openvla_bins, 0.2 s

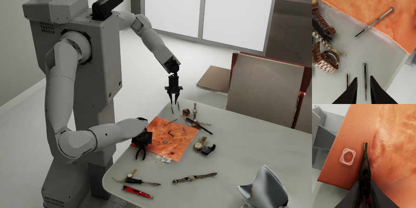R -68 214 1949, 4 51 86, 100 4 -6, 17. L 103 -9 2174, 1 97 26, -100 2 -4, 19. Camera 1292, 0 -83 -56

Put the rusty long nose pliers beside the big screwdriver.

127 117 117 128 136 136 34 128 128 128 128 128 128 57
